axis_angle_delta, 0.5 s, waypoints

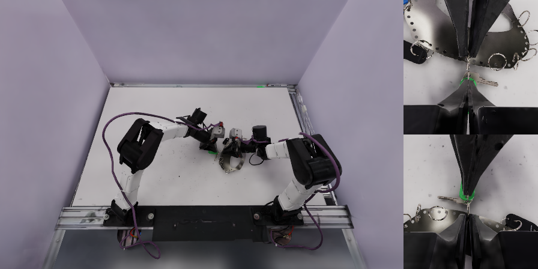R 290 -107 38, 16 92 -36, 98 -18 -1, 2. L 298 -63 34, -24 -81 -54, -97 18 17, 2. Camera -110 11 854, 52 -1 -86, -1 -100 0

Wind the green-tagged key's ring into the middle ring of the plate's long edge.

right position: -0.1 0.0 0.0; rotation: -0.22 0.94 -0.26 0.2; gripper: 0.0
left position: -0.5 -0.2 0.3; rotation: -0.78 -0.52 -0.34 1.5; gripper: 0.0
